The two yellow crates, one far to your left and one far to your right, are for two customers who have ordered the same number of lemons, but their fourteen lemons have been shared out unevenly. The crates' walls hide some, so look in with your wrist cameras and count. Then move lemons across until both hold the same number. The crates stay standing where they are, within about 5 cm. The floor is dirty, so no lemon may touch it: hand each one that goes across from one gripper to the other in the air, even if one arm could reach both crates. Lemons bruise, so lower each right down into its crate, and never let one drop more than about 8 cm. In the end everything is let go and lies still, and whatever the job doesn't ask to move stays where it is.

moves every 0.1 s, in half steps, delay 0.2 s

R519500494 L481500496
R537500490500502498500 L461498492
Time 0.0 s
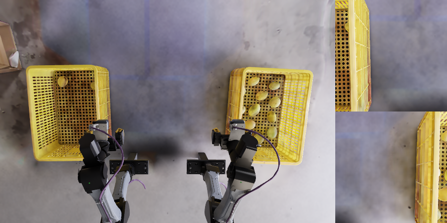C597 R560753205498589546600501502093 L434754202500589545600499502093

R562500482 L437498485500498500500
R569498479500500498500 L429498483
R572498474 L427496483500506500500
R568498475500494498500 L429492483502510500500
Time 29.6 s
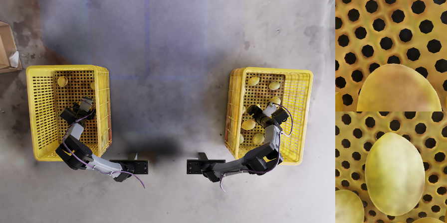C597 R623862208496598518578515439081 L378867214500590543593516468074

R524540525507502492500
R528522527508502490500
R523510522505500493500
R520504516505500493500
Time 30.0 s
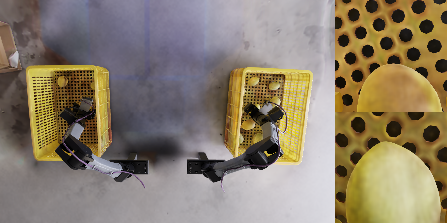C597 R624870209497598520577515439081 L378867214500590543593516468074

R518500515503500495494
R517498513503500495494
R514498509501500496489
R516498509503500495489
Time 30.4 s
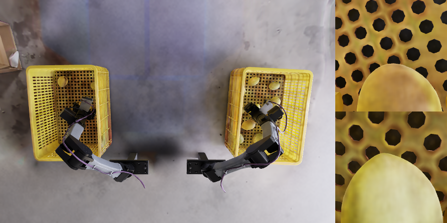C597 R624870210497598520577515439076 L378867214500590543593516468074

R514496509503500495489
R512494510503500495489
R512494508503500495489
R510494506502500498489
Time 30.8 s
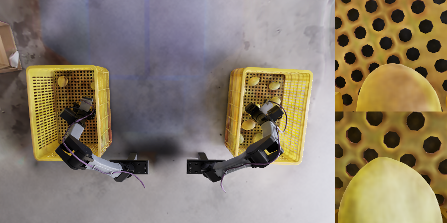C597 R624871210497598520577514438059 L378867214500590543593516468074

R508494507502500498489
R506494507502500500489
R503496503502500500494
R500498502502500500494
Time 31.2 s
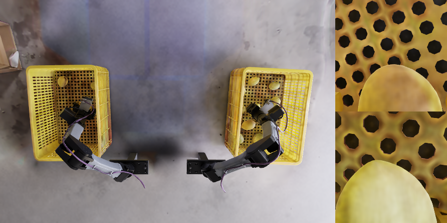C597 R625871210499598520578513438054 L378867214500590543593516468074

R500470498500500500494 L499476494
R501440494500500500504 L500452490
R492398493508488500500 L501412485499500496500
R487354495516476500500 L501372485499500494500
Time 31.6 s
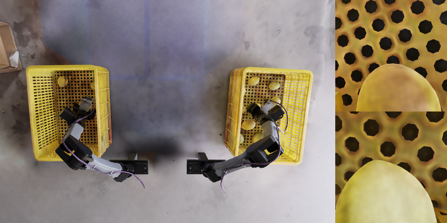C597 R626870211499598520578513438054 L378867213501591542594514468074

R477328499525462503500 L504346491497502486500
R466326501530454506500 L514348489493502477500
R452340494528450508500 L523354491489502470500
R434352488527448512500 L536358486488502464500
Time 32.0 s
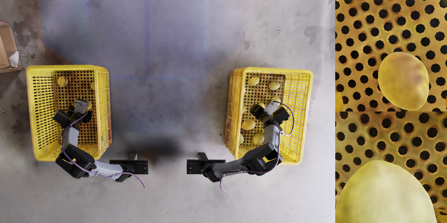C597 R626845214500595532588516454054 L376846213506591541595508469074

R424356488528448514500 L548358483486502462500
R420354491530448514500 L553354482485502460500
R414350492532448514500 L562352484483502461500
R413346496533448511500 L570350485483500461500
